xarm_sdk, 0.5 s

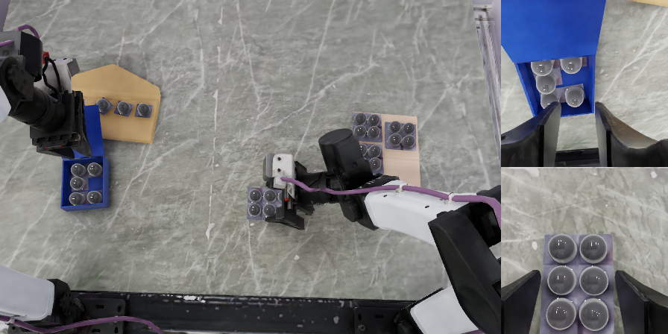R 227 -51 26, -1 86 -51, 100 1 -1, 67. L 293 308 97, 14 -12 -98, 11 -98 14, 30. Camera 15 -10 833, 33 0 -94, 3 -100 1
right.set_servo_cartesian([227.1, -51.2, 25.8, -179.3, -59.6, 89.7])
right.set_gripper_position(662)
left.set_servo_cartesian([293.2, 308.5, 97.2, 172.0, -7.2, 7.6])
left.set_gripper_position(296)

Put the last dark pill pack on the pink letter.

right.set_servo_cartesian([226.5, -52.7, 24.1, -179.1, -59.6, 89.5])
right.set_gripper_position(502)
left.set_servo_cartesian([288.8, 307.9, 100.2, 171.9, -7.0, 7.7])
left.set_gripper_position(292)
